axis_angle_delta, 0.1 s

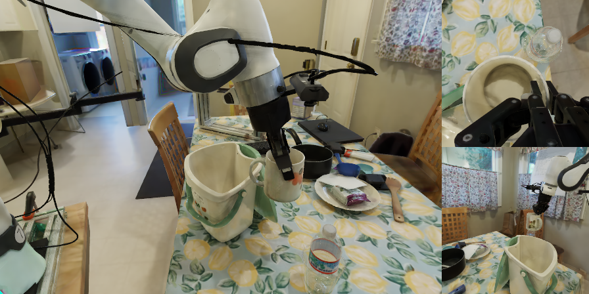R 594 -163 312, 28 -17 -95, -50 -87 1, 8. Camera 296 -517 598, 35 83 -44, 91 -41 -5

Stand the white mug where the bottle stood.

position: -2.9 -1.5 -2.0; rotation: 0.49 -0.81 -0.32 0.7; gripper: 0.0
